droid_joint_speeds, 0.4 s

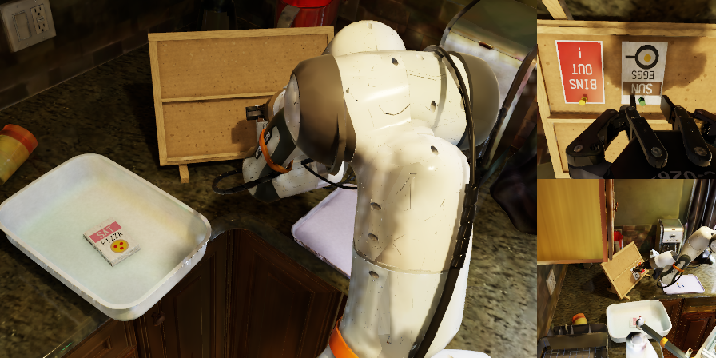R joints 9 24 -5 -127 -13 207 8, 718 100 125, 79 16 -59, -20 98 -1, 36. Camera -255 192 837, 73 -8 -68, -4 -100 8

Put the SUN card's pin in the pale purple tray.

[-0.01, -0.01, 0.01, 0.00, 0.01, -0.01, -0.01, 0.57]
